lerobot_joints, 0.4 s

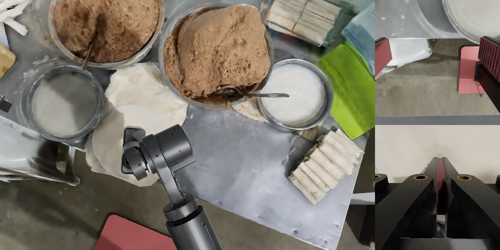R joints -44 113 80 -69 6 87 119, 429 134 36, 19 27 -94, -92 -27 -27, 0. L joints 50 73 -96 -113 -47 141 -49, 379 452 162, 2 -3 -100, -1 -100 3, 86. Camera 332 -68 947, 21 8 -98, 37 -93 0
{"right_j1.pos": -44.0, "right_j2.pos": 112.7, "right_j3.pos": 80.3, "right_j4.pos": -69.4, "right_j5.pos": 5.9, "right_j6.pos": 87.5, "right_j7.pos": 119.4, "right_grip.pos": 0, "left_j1.pos": 50.0, "left_j2.pos": 72.5, "left_j3.pos": -95.6, "left_j4.pos": -113.3, "left_j5.pos": -47.4, "left_j6.pos": 141.4, "left_j7.pos": -49.3, "left_grip.pos": 100}

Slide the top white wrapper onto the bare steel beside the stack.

{"right_j1.pos": -42.2, "right_j2.pos": 109.2, "right_j3.pos": 75.3, "right_j4.pos": -68.1, "right_j5.pos": 11.1, "right_j6.pos": 86.5, "right_j7.pos": 122.9, "right_grip.pos": 0, "left_j1.pos": 50.0, "left_j2.pos": 72.5, "left_j3.pos": -95.6, "left_j4.pos": -113.3, "left_j5.pos": -47.4, "left_j6.pos": 141.4, "left_j7.pos": -49.3, "left_grip.pos": 100}
